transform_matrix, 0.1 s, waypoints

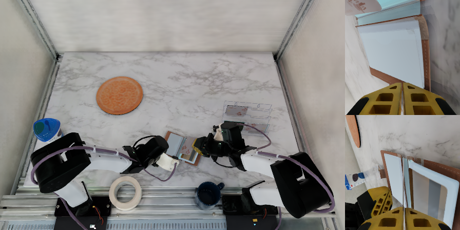R 221 -108 44, 33 76 -56, -31 -48 -82, 0. L 226 18 18, 57 -36 -74, -60 43 -68, 0. Camera -164 -6 944, 51 -2 -86, -1 -100 1
right matrix: 0.893 -0.308 0.329 0.221 -0.444 -0.475 0.760 -0.108 -0.078 -0.824 -0.561 0.044; gripper: 0.000
left matrix: -0.561 -0.601 0.570 0.226 -0.828 0.428 -0.364 0.018 -0.025 -0.675 -0.737 0.018; gripper: 0.000

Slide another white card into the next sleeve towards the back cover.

right matrix: 0.929 -0.181 0.322 0.215 -0.369 -0.452 0.812 -0.097 -0.001 -0.873 -0.487 0.052
left matrix: -0.569 -0.615 0.546 0.223 -0.822 0.458 -0.339 0.020 -0.041 -0.641 -0.766 0.004
